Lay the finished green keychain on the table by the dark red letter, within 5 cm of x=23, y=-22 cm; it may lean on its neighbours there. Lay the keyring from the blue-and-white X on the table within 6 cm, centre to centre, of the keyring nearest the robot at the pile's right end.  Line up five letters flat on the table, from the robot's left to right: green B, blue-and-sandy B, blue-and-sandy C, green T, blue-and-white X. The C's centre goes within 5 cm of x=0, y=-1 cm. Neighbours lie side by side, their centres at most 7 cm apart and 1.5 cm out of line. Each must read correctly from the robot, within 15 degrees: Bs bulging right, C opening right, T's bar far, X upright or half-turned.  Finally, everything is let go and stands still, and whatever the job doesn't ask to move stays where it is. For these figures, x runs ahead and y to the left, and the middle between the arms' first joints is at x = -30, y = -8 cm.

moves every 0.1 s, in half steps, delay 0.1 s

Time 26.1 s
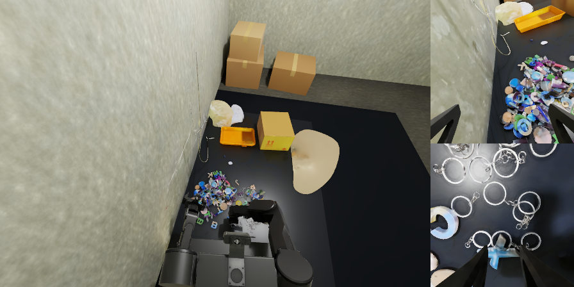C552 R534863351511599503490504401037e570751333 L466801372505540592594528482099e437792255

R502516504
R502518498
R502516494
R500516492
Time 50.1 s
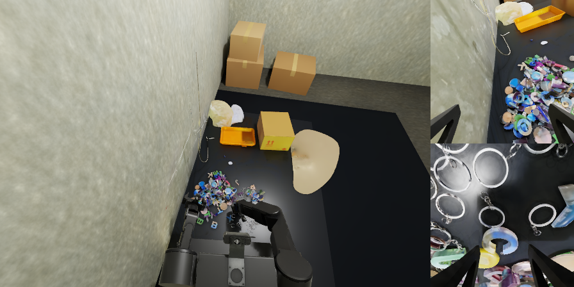C552 R541866371495599516405500470056e576758329 L466801372505540592594528482099e437792255

R506502500
R506502500
R506502500
R504502500
R504502500
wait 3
R502502498
R502506498
R502508496
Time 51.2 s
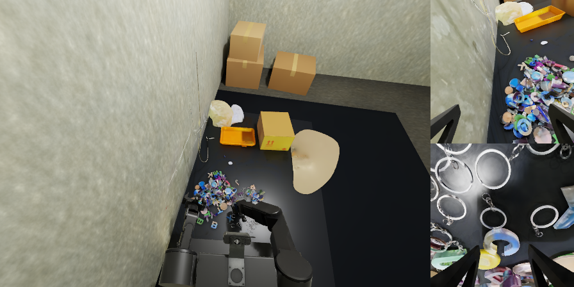C552 R542866371495599516405500470056e576758329 L466801372505540592594528482099e437792255

R502508498
R496508498
R492508498
R490504501
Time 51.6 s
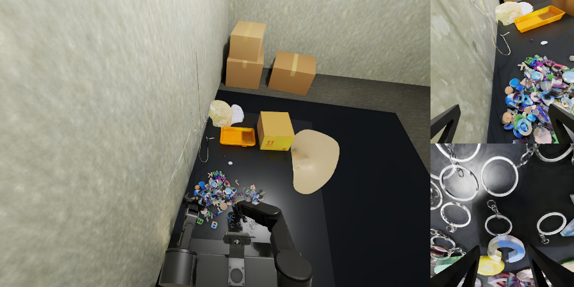C552 R543868370496599516404501470056e576759328 L466801372505540592594528482099e437792255

R488500503
R490496507500500500479
R492496504500500500479
R488496503500498502489
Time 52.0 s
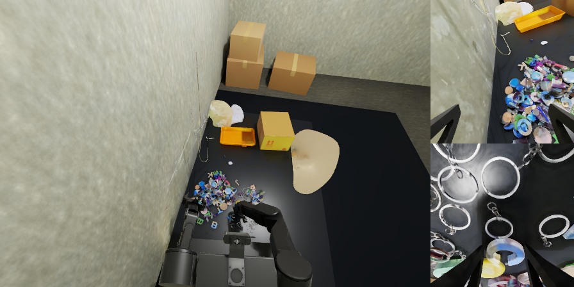C552 R543869371496599516404501471045e575759328 L466801372505540592594528482099e437792255

R488496503500498502494
R490496503500500502494
R490496503502500500494
R497486512502500500504
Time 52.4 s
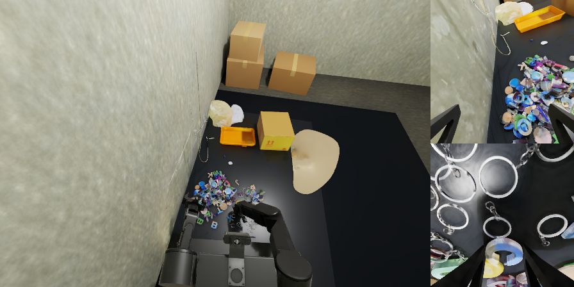C552 R543869371495599516405500470042e575759328 L466801372505540592594528482099e437792255

R501476520
R505466522504500500500
R507460520
R505456510502500502500
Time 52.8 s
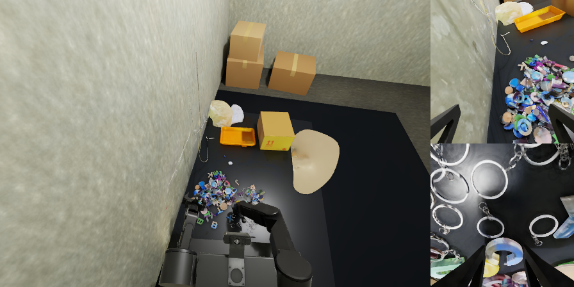C552 R541867370495599515405500470042e575759328 L466801372505540592594528482099e437792255

R512460497500500500500
R512474495
R506482502
R511486513
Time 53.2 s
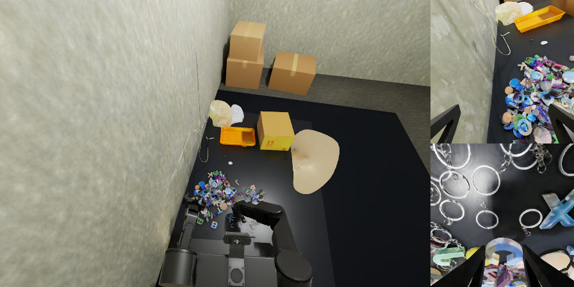C552 R540863368495599515405500469042e579756329 L466801372505540592594528482099e437792255

R515488515
R517488517
R517488517
R517490515
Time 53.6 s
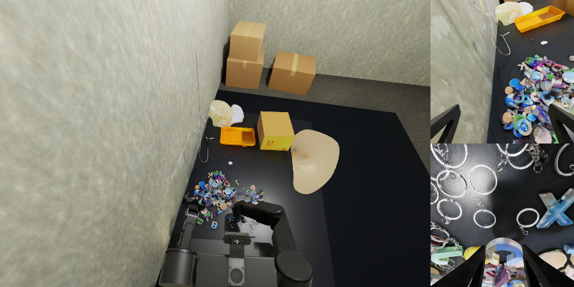C552 R539862368495599515405500469042e580756329 L466801372505540592594528482099e437792255

R512494507
R504498500
hold
hold
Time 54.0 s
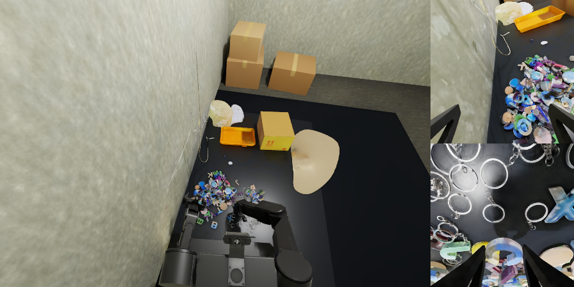C552 R541861370495599516405500469042e581755330 L466801372505540592594528482099e437792255

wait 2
R498500500500502502500e500500500
R492500500500504504500e498500500
R484500501502510508500e494500500
R476500503505516510500e490500503
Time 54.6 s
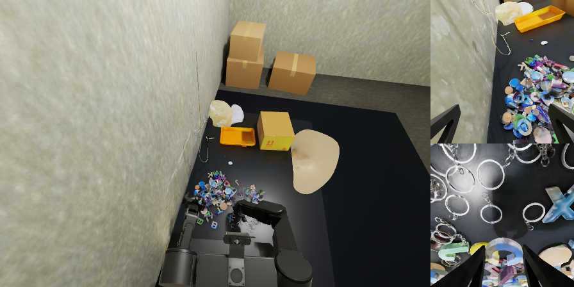C552 R541861369494599516404499472042e581755330 L466801372505540592594528482099e437792255

R466498500503518512500e484500503
R458498498503520514500e480500505
R448498497505522516500e474500505
R440498495505524516500e466500506
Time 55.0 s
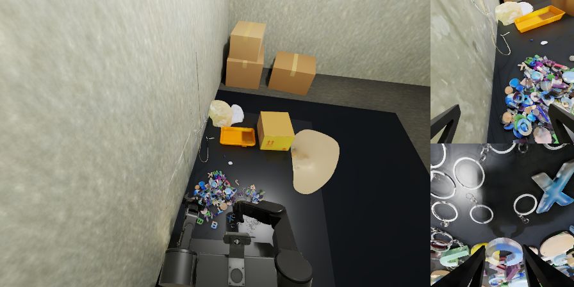C552 R539862370489597520401491489042e580755330 L466801372505540592594528482099e437792255

R437498491503526514500e464500506
R441498489503528510500e462500506
R447498485502530508500e464500506
R451498479500530506500e464498504
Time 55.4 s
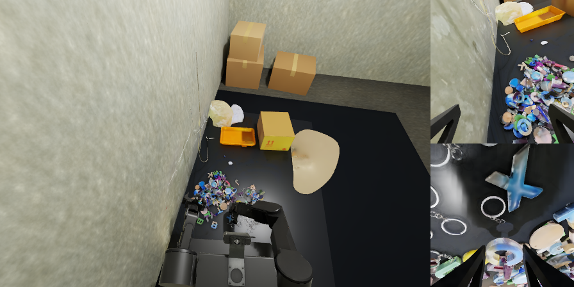C552 R532862369488596526403483517042e575754331 L466801372505540592594528482099e437792255

R457498474498528502500e464498504
R458498470496526500500e462498504
R458498466494526498500e462498504
R464498462494524494500e462498504
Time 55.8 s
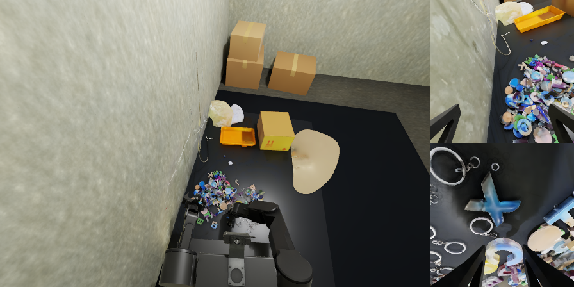C552 R529862364494597525409484538042e572754332 L466801372505540592594528482099e437792255

R464498460494520494500e464498502
R468496460492516492500e468498502
R472494459492514492500e470498502
R470492464494512494500e472498502
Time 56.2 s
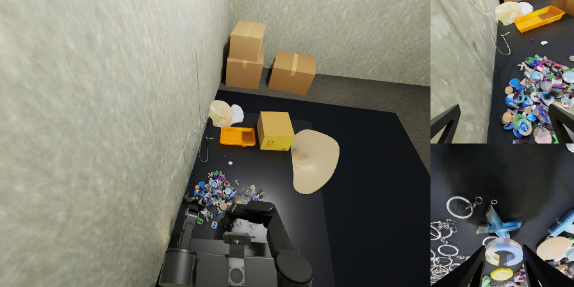C552 R528862356504598520417492555042e567754332 L466801372505540592594528482099e437792255

R472494465494508494500e472498502
R472494471494506496500e474498501
R473494477494502496500e476498501
R475494487e482498501
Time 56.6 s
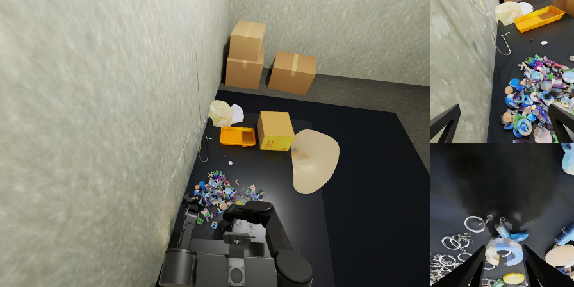C552 R526862350510599514421499562042e565754332 L466801372505540592594528482099e437792255

R478494495e486498501
R480496497
R482496499
R482498497
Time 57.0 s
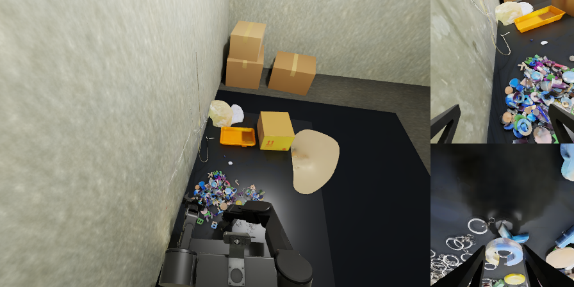C552 R526862349511599513421501562042e564754332 L466801372505540592594528482099e437792255

R482498497
R482498497
R490498499
hold
hold
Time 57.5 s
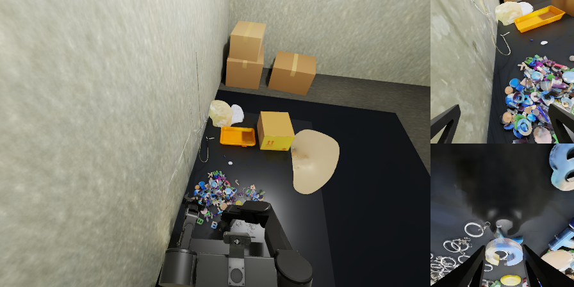C552 R523861349510599513421500561042e563753332 L466801372505540592594528482099e437792255

hold
R496500494500512500500
R487500485500524500500
R477504473500532502500
R474510461498536502500
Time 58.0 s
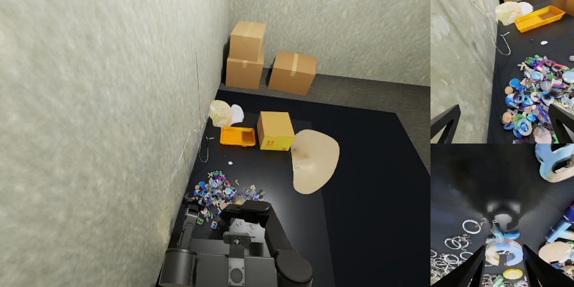C552 R522859351513598515427499569042e563754332 L466801372505540592594528482099e437792255

R473520441492538502500
R475520443492540502500
R474514455496540502500
R474512455496540502500
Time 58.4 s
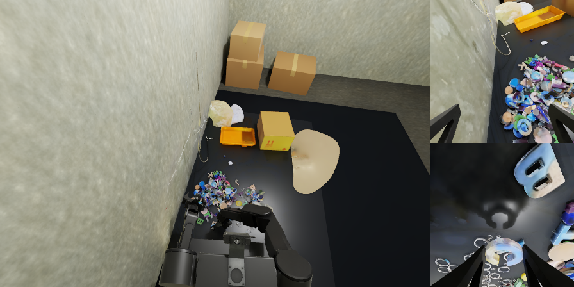C552 R517859344516598511448499585042e564760328 L466801372505540592594528482099e437792255

R471514449496538502500
R469514446494538504500
R465520444494534504500
R465522450494530504500
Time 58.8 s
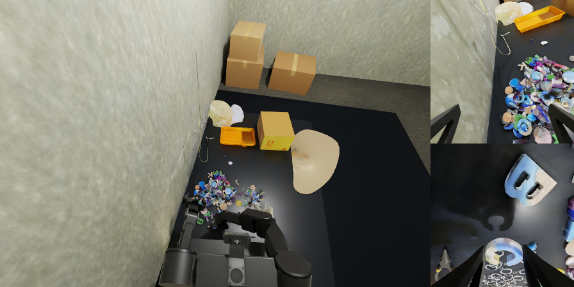C552 R513860339518598507477497597042e565766322 L466801372505540592594528482099e437792255

R469522454494522504500
R482526467496512502500
R497530478496508500500
R501530482496506498500
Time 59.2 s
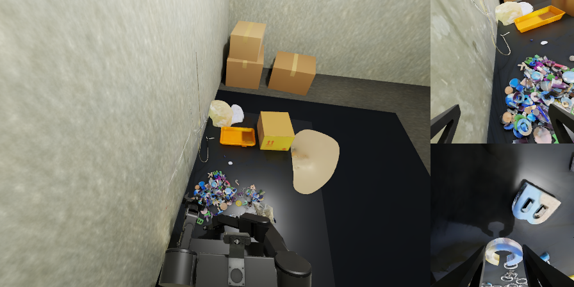C552 R508862335517599504486498599042e563770319 L466801372505540592594528482099e437792255

R501524480
R499522478
R499526480
R499528480
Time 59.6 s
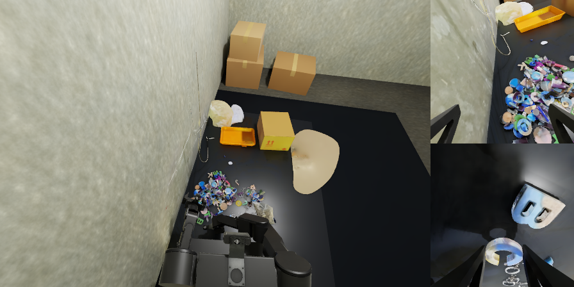C552 R508864336516599503488499599042e561770319 L466801372505540592594528482099e437792255

R501528478
R501522478
R503518478
R501514480
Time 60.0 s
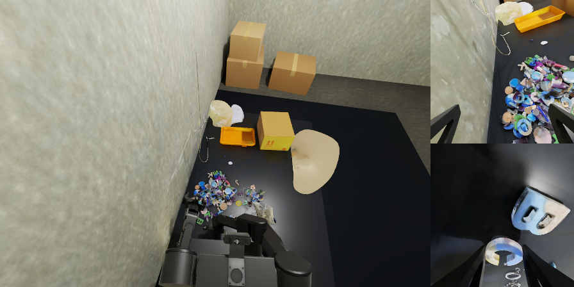C552 R508866336517599503489499599042e559771318 L466801372505540592594528482099e437792255

R499514480
R499514480
R499510482
R500504492
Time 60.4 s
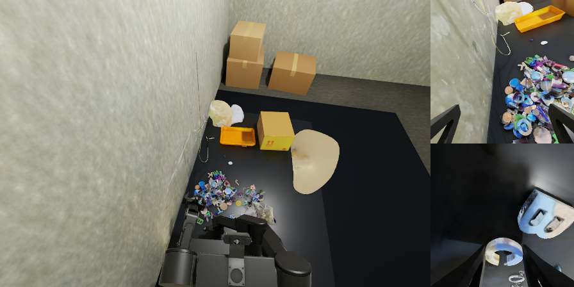C552 R508868334517599502488500599042e559771317 L466801372505540592594528482099e437792255

hold
hold
hold
R504498502500500500514
R508496504500502500510
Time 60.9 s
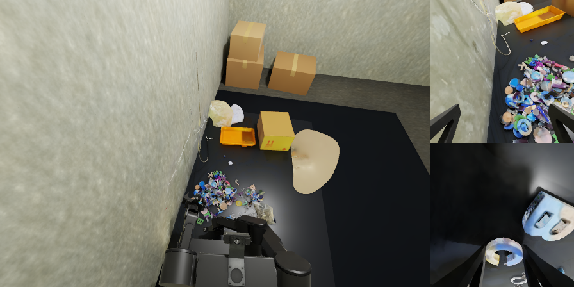C552 R508868333517599502488500599044e559772317 L466801372505540592594528482099e437792255

R507484512502502500506
R509472520504502500500
R510460528
R524460531502500502500
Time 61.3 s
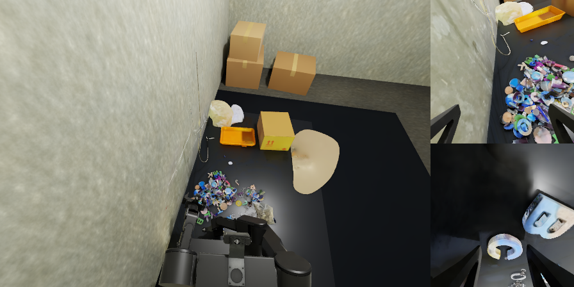C552 R507866332518598503487500599052e560771317 L466801372505540592594528482099e437792255

R547462552502490504508
R562466571502482506508
R556476563504488502505
R561488559504488500500
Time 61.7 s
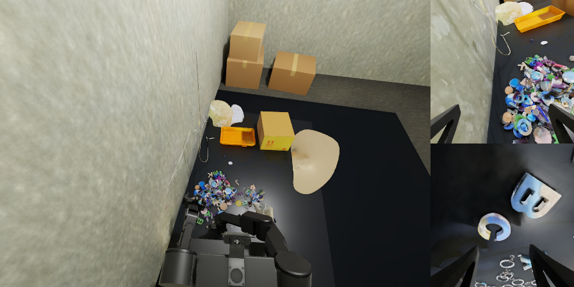C552 R513861338514599503480500598059e566768321 L466801372505540592594528482099e437792255

R557496553500480504500
R559496551502488498500
R574494566504492496500
R567496558502488500500
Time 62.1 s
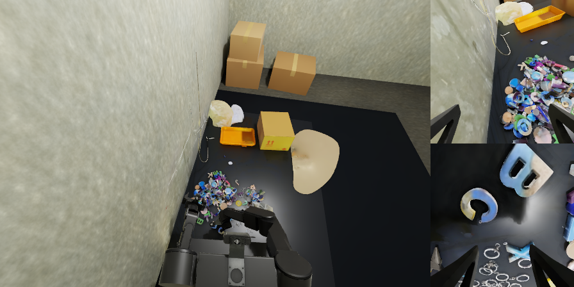C552 R518861344509600503467500595059e569763325 L466801372505540592594528482099e437792255

R569496558502490498500
R565498557502494498500
R557500549504494496500
R550500539504496496500
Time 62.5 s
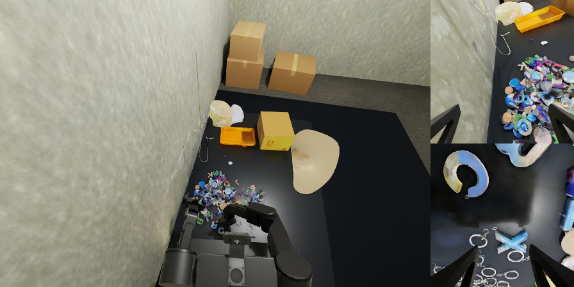C552 R525862350506600503459500591059e570759328 L466801372505540592594528482099e437792255

R542498534502496498500
R534494532
R530496530504502496500
R521502523
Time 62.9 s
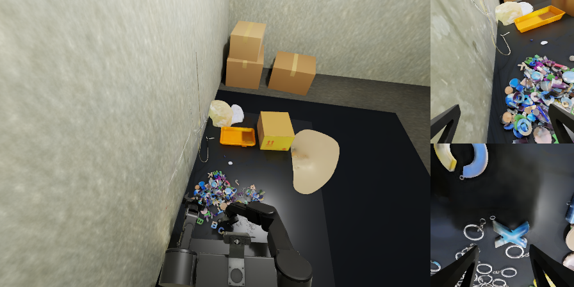C552 R529863352506600502456500590059e570758329 L466801372505540592594528482099e437792255

R517506517
R511508513
R502508508
R498502508
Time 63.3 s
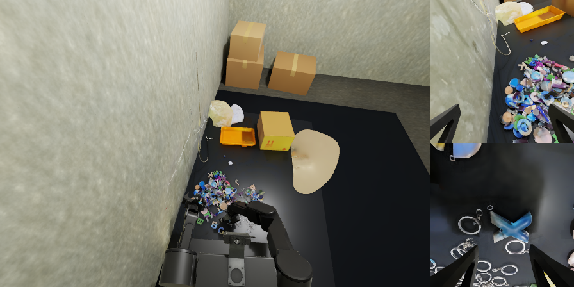C552 R531865354508600503456500590059e569758329 L466801372505540592594528482099e437792255

R498496508
R502496508
R502496508
R502496508
R502496508
R502496506
R502498504
hold
R498502504500498500500
R494504508500494500500
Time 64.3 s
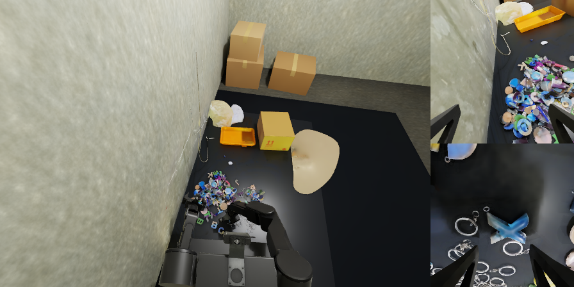C552 R531865355507600503456500590059e568758329 L466801372505540592594528482099e437792255

R494506508
R492506502
R498508500
R502508502
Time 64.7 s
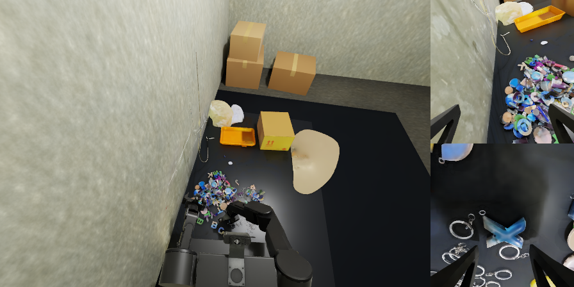C552 R530866356507600504454500589059e565758329 L466801372505540592594528482099e437792255

hold
R496500500
R494498500
R494498500
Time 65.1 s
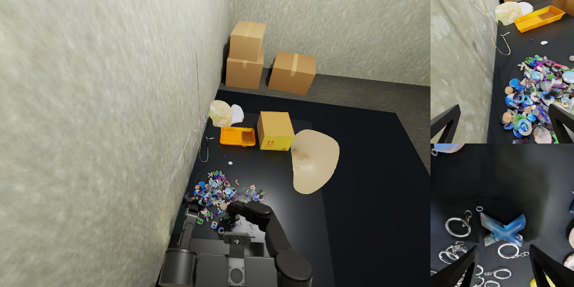C552 R531867356508600504454500589059e565758329 L466801372505540592594528482099e437792255

R494500500
R496500498
hold
hold
hold
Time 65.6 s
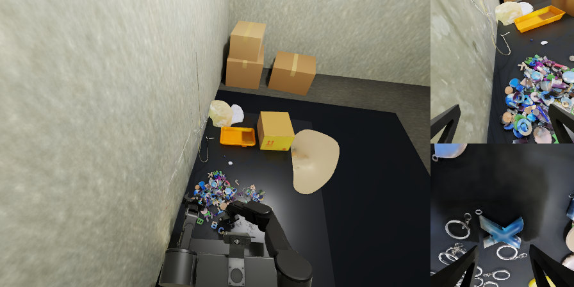C552 R530867356507600504454500589059e564758329 L466801372505540592594528482099e437792255

R502504498
R502506496
R502510496
R502512494
R500514492
R497516488
R497514488
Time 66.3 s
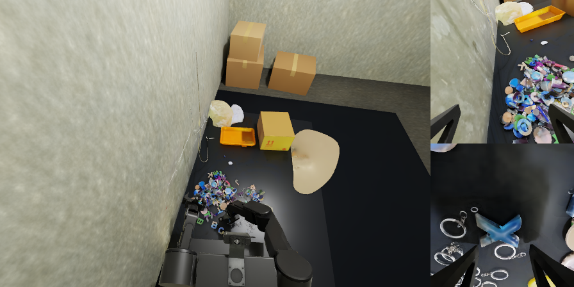C552 R530867357507600505454499589059e563758329 L466801372505540592594528482099e437792255

R499512490
R502508492498498498474
R499508490498498498474
R497508490498500500486
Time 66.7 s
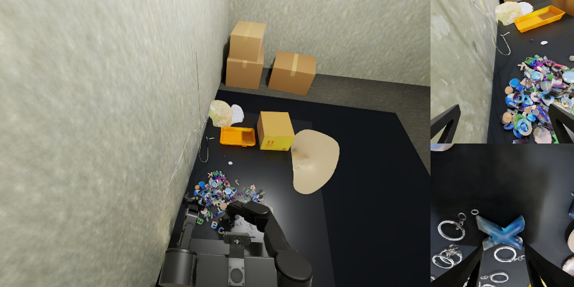C552 R530868357508600505453499588041e562758329 L466801372505540592594528482099e437792255

R497508488
R499506488
R497506488
R497506488
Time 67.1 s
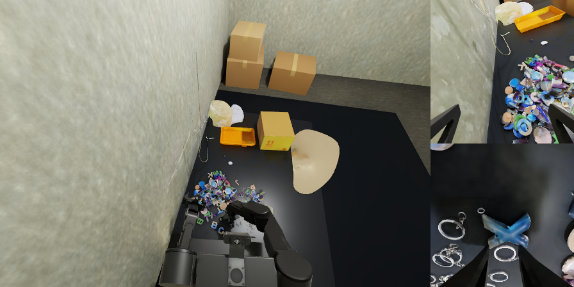C552 R531868357508600505453499588033e562758329 L466801372505540592594528482099e437792255

R497508488
R500496498
R506486508502500500500
R507476514
R504472506
R508468500498504502500
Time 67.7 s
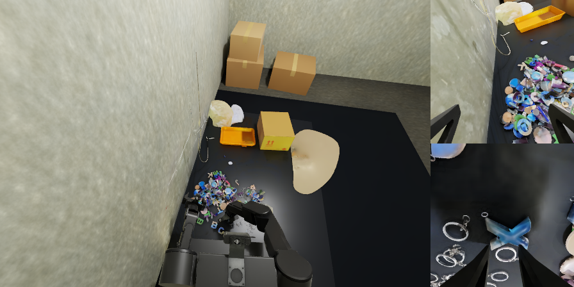C552 R529867356508600505452499588033e563758329 L466801372505540592594528482099e437792255

R504460496498502502500
R502470500
R502484504
R507490512
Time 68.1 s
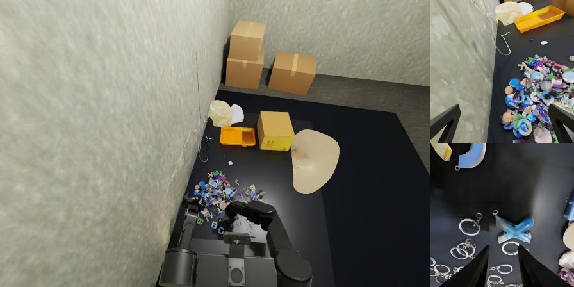C552 R529863354508600504452501588033e569757330 L466801372505540592594528482099e437792255

R511492513
R511492513
R511492513
R511492511
R508496508
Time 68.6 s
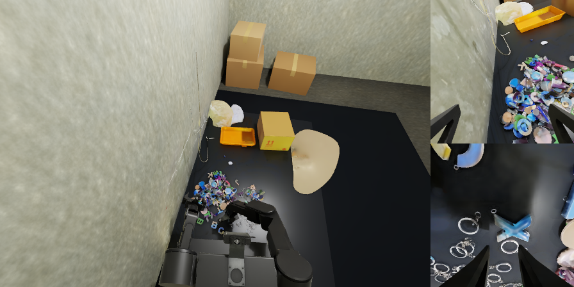C552 R529862355507600504453500588033e569757330 L466801372505540592594528482099e437792255

hold
hold
hold
R496508502500496500526
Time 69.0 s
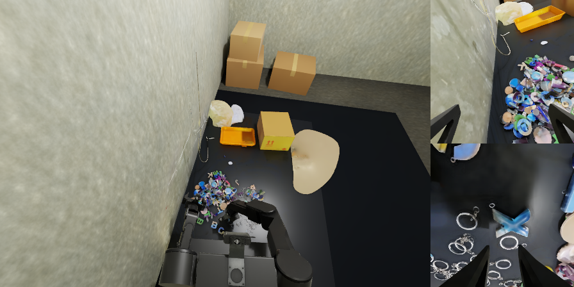C552 R530862355508600504453500588033e569756330 L466801372505540592594528482099e437792255

R492516504500492500526
R496520508502492496516
R488518507502492496500
R482516503502492498500
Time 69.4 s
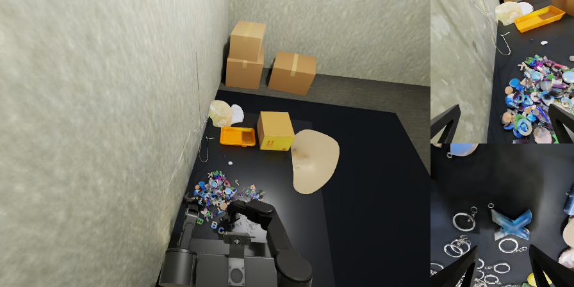C552 R530864356506600504451500587059e567756330 L466801372505540592594528482099e437792255

R488514501500494498500
R494516496
R496516496
R492516494
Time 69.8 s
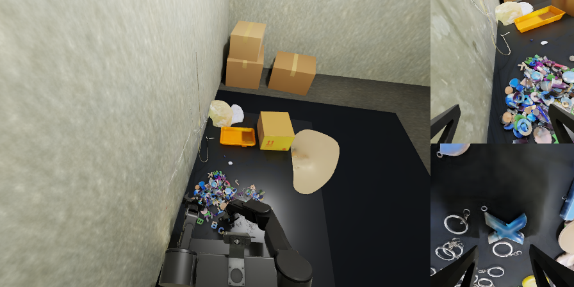C552 R530865358506600504449500586059e563756331 L466801372505540592594528482099e437792255

R490512495
R488510493
R489508491
R489508491
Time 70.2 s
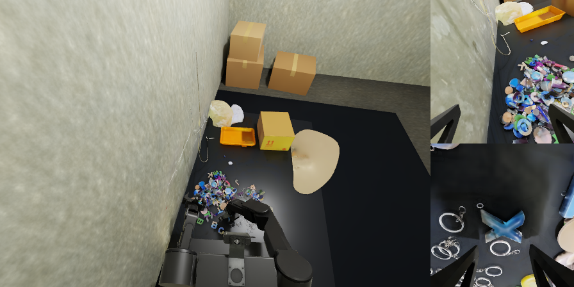C552 R530866359507600504449500586059e562756331 L466801372505540592594528482099e437792255

R489508491
R489508491
R489508489
R493508486
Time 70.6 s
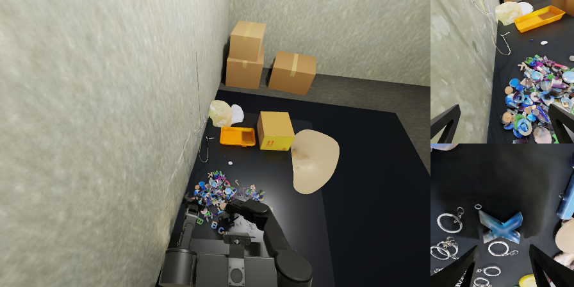C552 R529866359507600505448500585059e561756330 L466801372505540592594528482099e437792255

R499508490
R502504496
hold
hold
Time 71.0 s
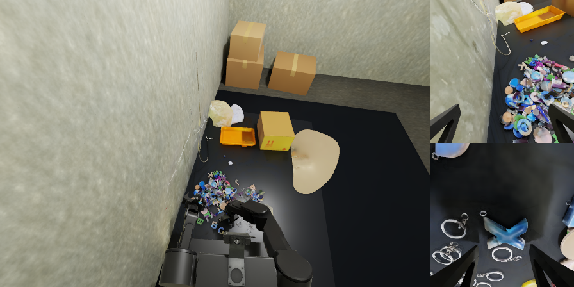C552 R529867357507600504448501585059e560757330 L466801372505540592594528482099e437792255

hold
R498502502
R498506500
R498508500
R498510496
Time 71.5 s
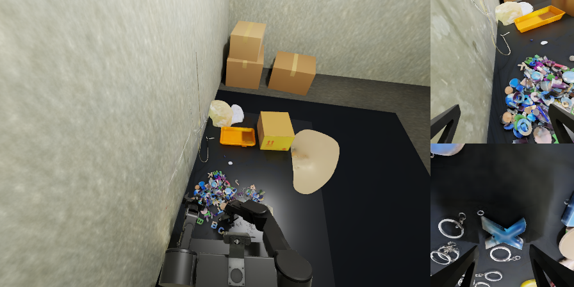C552 R529867358507600504448500585059e559757330 L466801372505540592594528482099e437792255

R500510496
R500510496
R500506498
R500504500
